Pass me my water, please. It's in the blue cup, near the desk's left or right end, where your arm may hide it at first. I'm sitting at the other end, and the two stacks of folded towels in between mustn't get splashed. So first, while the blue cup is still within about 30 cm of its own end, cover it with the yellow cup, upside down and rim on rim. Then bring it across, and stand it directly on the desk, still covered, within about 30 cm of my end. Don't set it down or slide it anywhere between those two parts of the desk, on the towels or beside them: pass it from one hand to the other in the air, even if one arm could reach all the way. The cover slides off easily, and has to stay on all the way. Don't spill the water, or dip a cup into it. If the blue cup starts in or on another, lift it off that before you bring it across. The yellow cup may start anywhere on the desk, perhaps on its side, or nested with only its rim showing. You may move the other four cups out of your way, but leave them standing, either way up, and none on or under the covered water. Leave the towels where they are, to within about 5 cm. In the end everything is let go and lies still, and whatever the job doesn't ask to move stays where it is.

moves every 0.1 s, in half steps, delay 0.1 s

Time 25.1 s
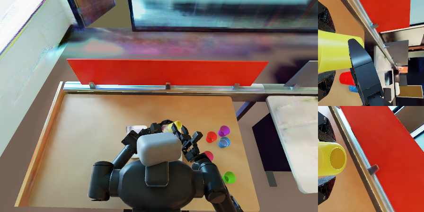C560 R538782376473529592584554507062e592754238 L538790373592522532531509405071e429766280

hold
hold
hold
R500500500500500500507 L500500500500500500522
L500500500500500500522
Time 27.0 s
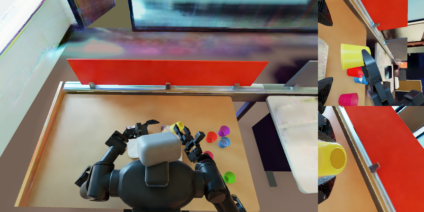C560 R545783373471535589586550508062e600747236 L509782366594524524523505403092e409759274

R617510452486486478500 L385466527494516507500e459470531
R616512450486486478500 L387468531494514507500
R620514450485488476500e544412467 L414476523495510504500
R619514447485488476500e529420467 L438484519497506503500
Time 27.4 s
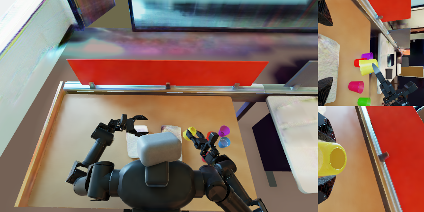C560 R568786363469548582592538513062e614729231 L488776370595528511512501401092e401753279

R622510450485488476500 L473492508
R622514450483488477500 L490496507
R623512451485488476500
R622512450485488476500
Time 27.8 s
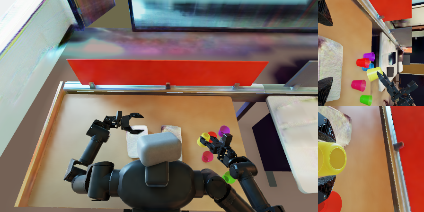C560 R592788352469561573595525519062e619715227 L484775371595529510510500401092e399752281

R624514449485488476500e504462489
R622514450485488476500e504470494
R623510451486488478500
R622510450484488479500
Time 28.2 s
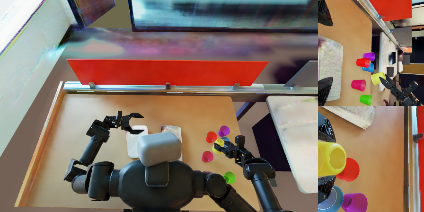C560 R615791342473573562595512527062e621707225 L484775371595529510510500401092e399752281

R619514449484488479500
R616514450484488479500
R588510461488492483500
R560506473492496488500e502496504
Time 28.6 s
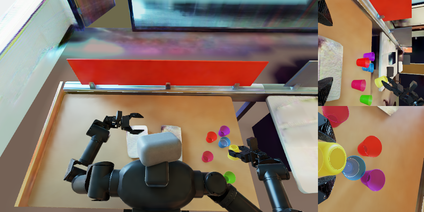C560 R637793333479582553594501535062e623702227 L484775371595529510510500401092e399752281

R528504485496498495500e500504500
R510500498
hold
hold
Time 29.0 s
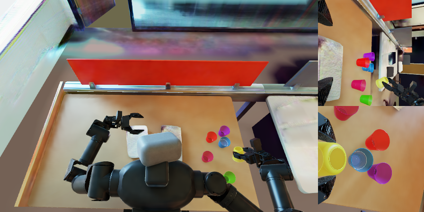C560 R640793331481584551593500536062e623702227 L484775371595529510510500401092e399752281

hold
R496500515511500504500
R490500531521500508500
R481502546532500512500
R475502562540502517500
R475504566543502518500
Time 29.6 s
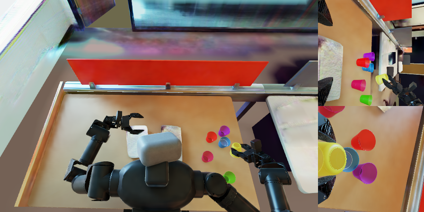C560 R637792342474568568593499536062e621710227 L484775371595529510510500401092e399752281

R476504568544502520500
R475506566543500518500
R475508566541502519500
R482520543525502513500e469584534
